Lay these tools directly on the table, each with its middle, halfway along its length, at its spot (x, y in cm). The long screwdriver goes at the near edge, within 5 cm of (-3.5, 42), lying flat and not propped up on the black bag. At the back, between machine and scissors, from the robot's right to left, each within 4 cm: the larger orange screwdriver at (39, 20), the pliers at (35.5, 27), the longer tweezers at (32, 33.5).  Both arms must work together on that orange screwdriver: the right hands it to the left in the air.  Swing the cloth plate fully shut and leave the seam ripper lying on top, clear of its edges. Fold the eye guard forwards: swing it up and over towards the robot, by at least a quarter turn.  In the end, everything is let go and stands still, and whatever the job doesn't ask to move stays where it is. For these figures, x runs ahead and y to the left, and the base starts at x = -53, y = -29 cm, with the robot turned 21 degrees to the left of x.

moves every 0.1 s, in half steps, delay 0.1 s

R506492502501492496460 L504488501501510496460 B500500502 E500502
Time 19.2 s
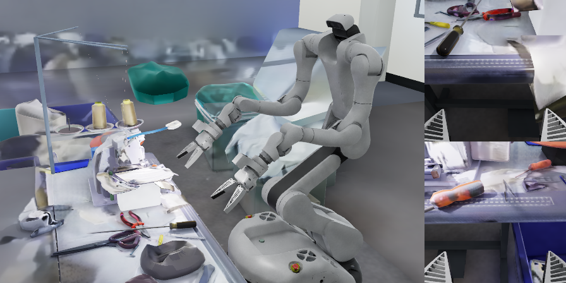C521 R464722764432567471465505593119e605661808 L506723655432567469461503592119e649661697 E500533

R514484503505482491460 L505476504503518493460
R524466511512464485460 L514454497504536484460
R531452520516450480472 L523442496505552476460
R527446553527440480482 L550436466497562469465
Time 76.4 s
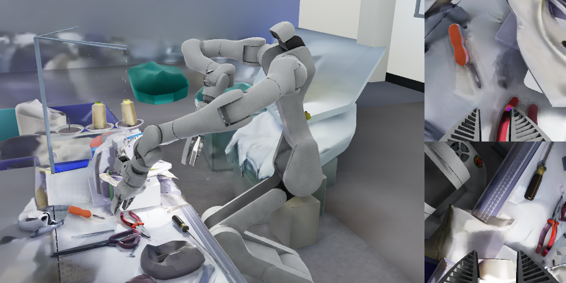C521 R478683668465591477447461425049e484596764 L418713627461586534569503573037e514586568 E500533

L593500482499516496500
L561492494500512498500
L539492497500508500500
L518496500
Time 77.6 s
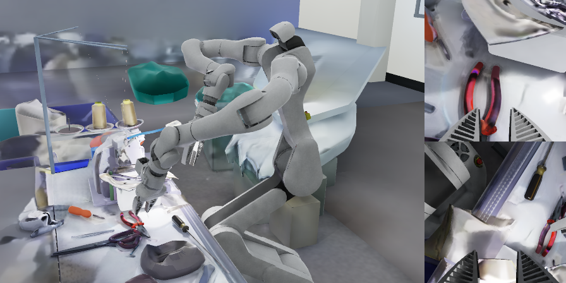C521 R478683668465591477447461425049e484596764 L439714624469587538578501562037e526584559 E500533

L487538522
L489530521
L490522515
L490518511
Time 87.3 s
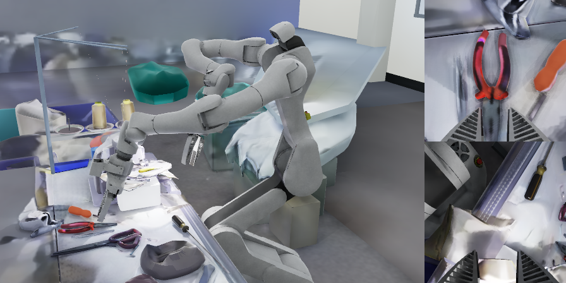C521 R478683668465591477447461425049e484596764 L401715621465593493481500598032e500594587 E500533

L522390533504552519500
L523384537508556519500
L523384539510558519500
L525386542512558518500
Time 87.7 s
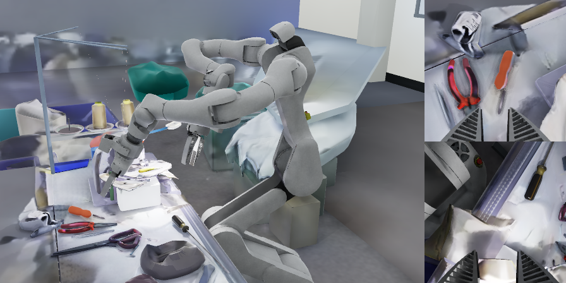C521 R478683668465591477447461425049e484596764 L406692630454588513519496598032e511585571 E500533

L524388548514556516500
L523392554516556514500
L522394559517556512500
L520392565519556511500
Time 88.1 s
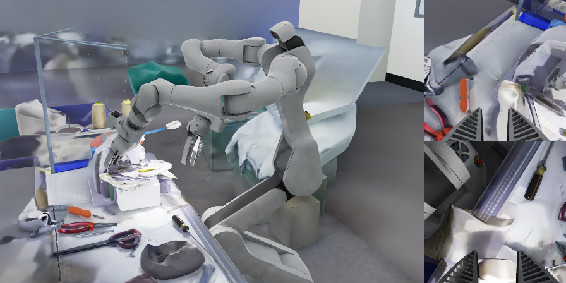C521 R478683668465591477447461425049e484596764 L411673640454580538554491584032e519577564 E500533

L515392567521556509500e484484514
L512406562517550506500e472490525
L514424560518544504500
L508442545514530504500
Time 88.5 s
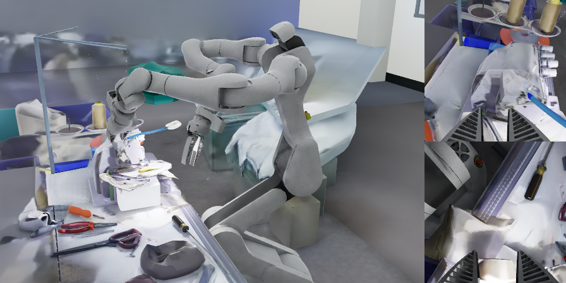C521 R478683668465591477447461425049e484596764 L417652652471571564583486554032e517573566 E500533

L502462529508520501500
L500482514502510500500
L497492506
hold
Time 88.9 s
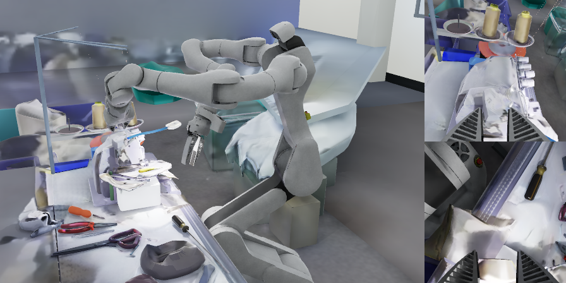C521 R478683668465591477447461425049e484596764 L418643659481566572591484539032e512571571 E500533

hold
hold
L498504514500500500468
L494504527500500500468
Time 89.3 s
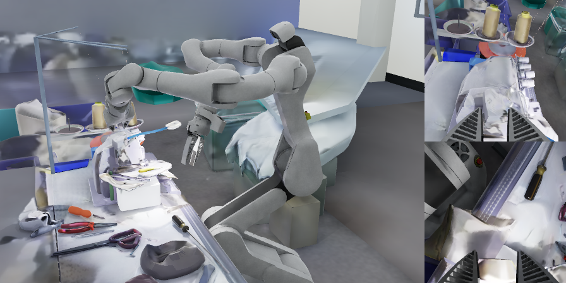C521 R478683668465591477447461425049e484596764 L418643659481567572591484539022e511571571 E500533

L486508557500500498489
L479508580
L480508588
L483508582
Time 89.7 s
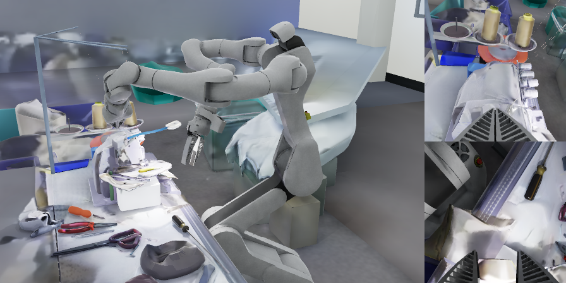C521 R478683668465591477447461425049e484596764 L414644670481567572591484539000e506572577 E500533

L495524556
L505538535e491532507
L508536517e499532496
L513536508
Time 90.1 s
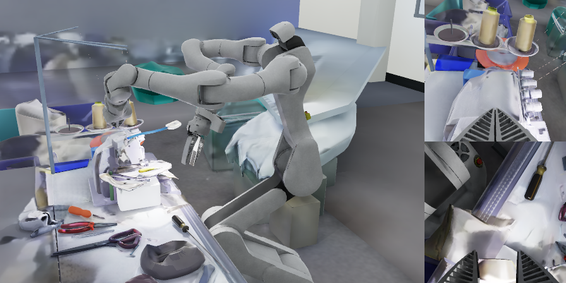C521 R478683668465591477447461425049e484596764 L412647680480567572591485539000e502574582 E500533

L512524504
L509516505
L513500508
L515488508
